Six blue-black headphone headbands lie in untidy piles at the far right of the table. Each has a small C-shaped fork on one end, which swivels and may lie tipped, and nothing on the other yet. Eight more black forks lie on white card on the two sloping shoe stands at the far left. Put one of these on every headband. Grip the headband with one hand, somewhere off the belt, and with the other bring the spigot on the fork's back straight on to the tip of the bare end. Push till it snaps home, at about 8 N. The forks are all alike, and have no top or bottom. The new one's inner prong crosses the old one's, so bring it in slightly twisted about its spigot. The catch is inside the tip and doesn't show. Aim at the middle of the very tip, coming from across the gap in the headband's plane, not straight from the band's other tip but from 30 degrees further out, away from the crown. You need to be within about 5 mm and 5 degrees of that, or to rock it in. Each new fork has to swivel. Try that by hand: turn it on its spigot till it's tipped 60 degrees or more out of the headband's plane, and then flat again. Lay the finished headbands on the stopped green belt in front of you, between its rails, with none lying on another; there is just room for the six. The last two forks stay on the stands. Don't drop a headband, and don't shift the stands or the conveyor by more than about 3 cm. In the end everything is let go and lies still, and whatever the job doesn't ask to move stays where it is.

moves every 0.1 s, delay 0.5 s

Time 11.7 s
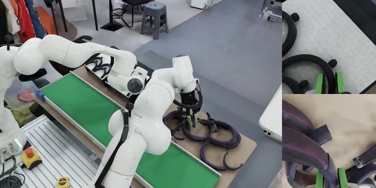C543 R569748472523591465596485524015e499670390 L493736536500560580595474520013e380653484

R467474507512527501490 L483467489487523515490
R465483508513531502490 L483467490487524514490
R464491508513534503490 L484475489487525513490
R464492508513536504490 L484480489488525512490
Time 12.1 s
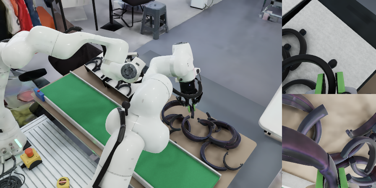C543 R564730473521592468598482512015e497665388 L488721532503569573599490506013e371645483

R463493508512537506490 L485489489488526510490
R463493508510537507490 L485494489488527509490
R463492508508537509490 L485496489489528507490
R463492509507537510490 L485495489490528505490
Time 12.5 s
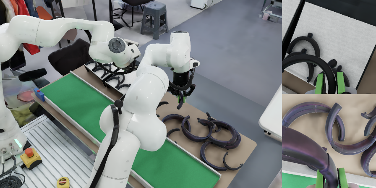C543 R550719477508597479593485466015e493657384 L482707528508582557595510471013e358636482

R464492508506537512490 L485495489491528503490
R464492507504536513490 L485495490491528503490
R464492508502536515490 L486496490491528501490
R463491509501536516490 L486495490491528500490
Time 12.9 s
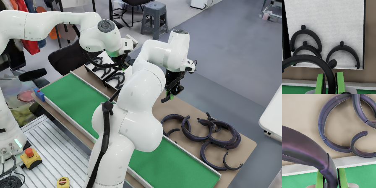C543 R535715481492600495560501420015e489647376 L476702523514592538573516434013e348631480

R465491509500533516490 L488496491492529498490
R467492507499531516490 L492497490493529497490
R476494505499522512490 L503501492493529495490
R484496503500514509490 L510503494493530493490
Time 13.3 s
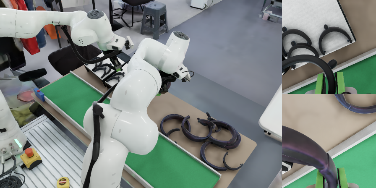C543 R520712485476596511506513401015e485640369 L470700519520596518538509408013e340628477

R493497502500507504490 L520506495494527493490
R498499501 L526506495495523493490
L530504491496516495490
L529503491497510496490
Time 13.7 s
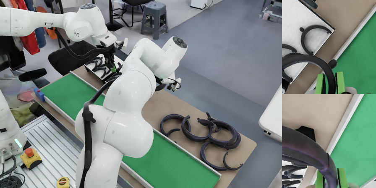C543 R506708488463589525457507410015e481636364 L466699515526596497495498400013e337628476

L527501490499507497490
L525501490499504498490
L518501494
L512501497500501499490
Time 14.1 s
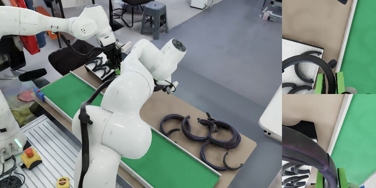C543 R503707489460587528449504414015e480635362 L475701513531593479458494410013e343630481

L505499499
L501499499
L500499500
hold
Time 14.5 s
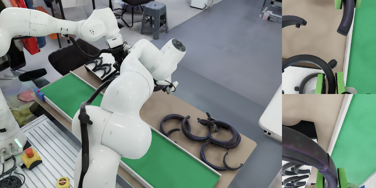C543 R503707489460587528449504414015e480635362 L485703508532591474450493414013e350633486

L503498498498500500490
L506497495497501501490
L508497493497501501490
L508497491497500501490
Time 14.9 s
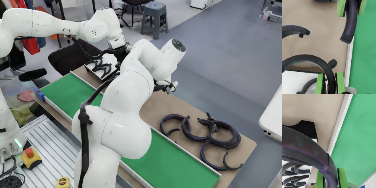C543 R503707489461587528449504414015e480635362 L487703508532591474449494414013e353634487

R500500502 L504499490
R500499504 L501500490
R500499506500501501490 L500501493
R500499508 L500501493
R500499507 L500500492
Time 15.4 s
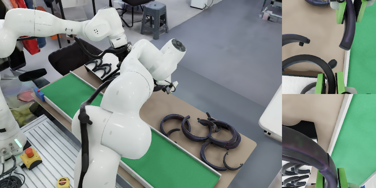C543 R503707489461588528449504414015e480635362 L490702506531590471448490415013e354635488

R500498506 L500500492
R500498506 L500500492
R500498506 L499500492
R500498506 L499500492
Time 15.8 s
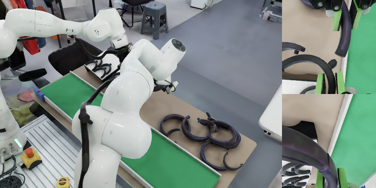C543 R503707489460588528448504414015e480635362 L490702504531590470449490415013e355635488

R500498506 L499500492
R500499506 L500500492
R500499506 L500500492
R500499507 L500500491
R500498508500501501490 L500500490
R500498509 L500500489
R500498509500502501490 L500500489
R499498509 L500500489
R499498510 L500500487
R500498510 L500500487
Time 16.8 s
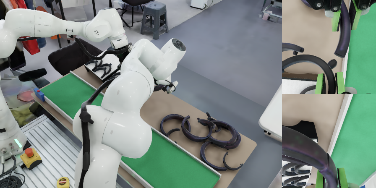C543 R503707490460588527448503414015e480635363 L490702504531590471449490415013e355635487

R500498510 L500500487
R500498510 L500500487
R500498509 L500500487
R499498509 L500500487
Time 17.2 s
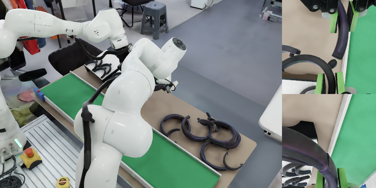C543 R503707490460588526448501415015e481636364 L490702504532590471449490414013e355635487

R499498509 L500500487
R499498509 L500500487
R499498509 L500500487
R500499508 L500500490
R500499506501501500490 L500500492
R500499504 L500500495499501500490
R500500502 L500500497
R500500500500500500490 L500500499500500500490
R500500498 L500499502
L500499502
L500499502
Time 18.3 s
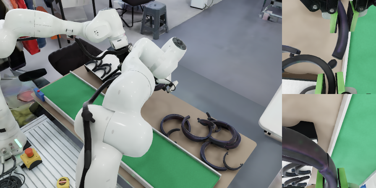C543 R503707490459588526448501415015e481636364 L490702504532590471449491414013e355635487

hold
hold
hold
hold
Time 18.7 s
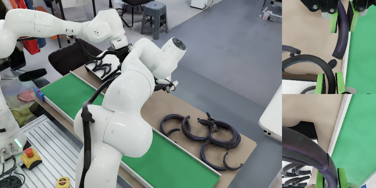C543 R503707490460588526447501415015e481636364 L490702504532590471449490415013e354635487

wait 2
R500502499499499505490 L500500501500500495490
R500503500499499509490 L500501501500501491490
R499505502500498514490 L500502500501500485490
R497506503500498516490 L499503500501500483490
R496505502499497518490 L499502499500501481490
R496505502499497519490 L499502499500502480490
R496505503500498519490 L500502500501501480490
R496505502500498520490 L500502499501501480490
R496504502500498518490 L500502499500501481490
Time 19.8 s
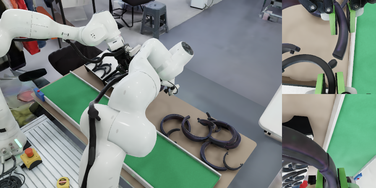C543 R503709490447581526448493415015e485639367 L491703504544585471447498415013e350632485

R496503503500498517490 L501501500500501482490
R496503503500498513490 L500501500500501485490
R496502502500498511490 L500500499500500488490
R497501502500499506490 L500499499500500493490
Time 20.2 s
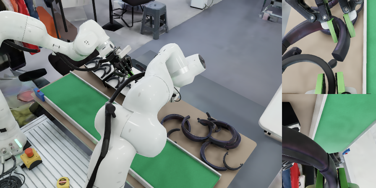C543 R501711490426562524455479413015e493646372 L491704504565570470446514417013e344630480

R498501501
R499500502
R499500502
R499501502
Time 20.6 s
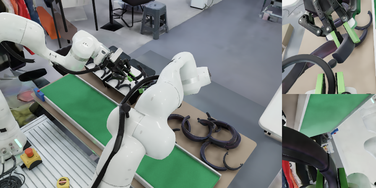C543 R500712490413544522463469412015e500653376 L491705504579553468449526418013e342629479

R499501502
R499501501
hold
hold
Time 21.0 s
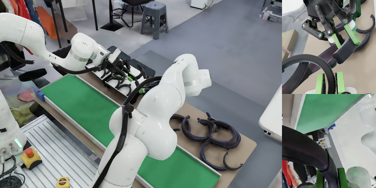C543 R500712491411540521464468412015e501655377 L491704504581550468450528418013e342629479

hold
R501499501500501494490 L500499499500500504490
R502498501500501488490 L500499499500499509490
R504496501500502481490 L500497499500499514490
R504496500500503480490 L500498498500499516490
R504497500501503478490 L500499499500499518490
R504497500501503477490 L500499499499499518490
R503496501501503477490 L501499499499499518490
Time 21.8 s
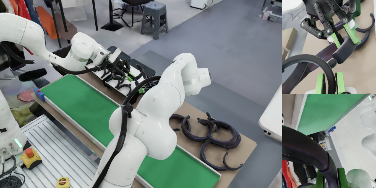C543 R500712491413545521463470412015e500653376 L491705504579553469450526417013e342629479

R503496501501503479490 L501499499499499517490
R503497500501503483490 L502499499500499515490
R502498500501503486490 L502499499500499512490
R501499500500502492490 L502500499500500506490
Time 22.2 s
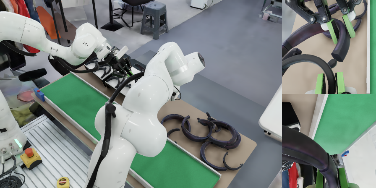C543 R502710491432570523454484413015e491644371 L490703504566569471447514416013e343629480

R501501501
R501502501 L502501499
R501502501 L502501499
hold
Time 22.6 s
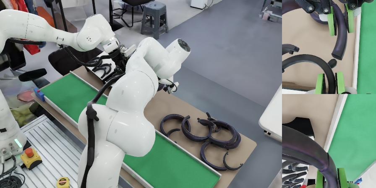C543 R503707490455586525449499414015e483638366 L490703504549582471447502415013e347631483

hold
L501500499500499500514
L501500499500499500512
L500499499500500500512
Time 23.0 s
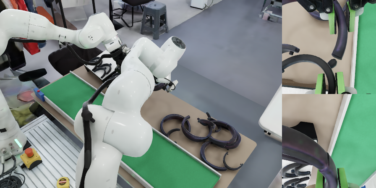C543 R503707490460588525448501415015e481636364 L490703504546584471447500415013e348632484

L498502502
R502498499 L497496505
R501498499 L497488503
L490477508500498502500
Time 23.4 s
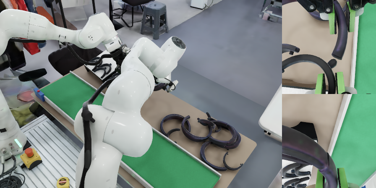C543 R503707490460588525448501415015e481636364 L491702504546584471447500415017e348632484

L484472515500496503500
L471479530500490505500
L462491540500485508500
R491502502 L454505547501481509500
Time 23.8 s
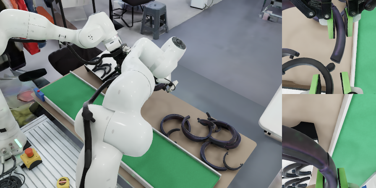C543 R503708491460588526447501415015e481636365 L491700503547583471447500415025e348631483

R483503504 L453508548500479509500
R464507509499501499490 L452512549501477508500
R452509513499502498490 L453513550501476508500
R443512515499501496490 L454513549502476506500
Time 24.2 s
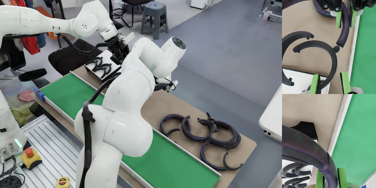C543 R503707491460588526448501415015e481636365 L483690512546585475457497410025e342629481

R444512515499501496490 L454513550502476505500
R445511514498502497490 L453513550502475504500
R444511516498502497490 L453512549502476504500
R443512517498501497490 L453512549503476503500
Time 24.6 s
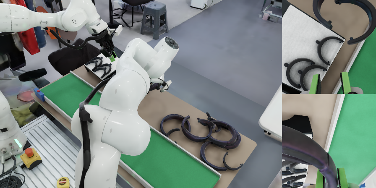C543 R492709493460588525448500415015e478636365 L464692532541591489489493401025e334627478

R443512518499501497490 L453512549503475502500
R445511517499502497490 L453512549504475501500
R444511517499502497490 L453512549504476500500
R443511517498501497490 L455512547504477499500
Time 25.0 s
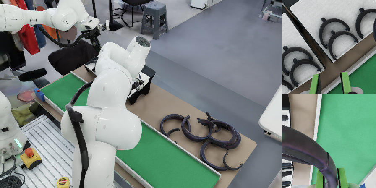C543 R467713499463590523447500415015e472636367 L445697554536593505526495404025e328626475

R443511518498501497490 L457512545504478498500
R445512518499502497490 L469509532503484498500
R447513517499502497490 L479507522502490499500
R451516516499501497490 L492504509501495500500
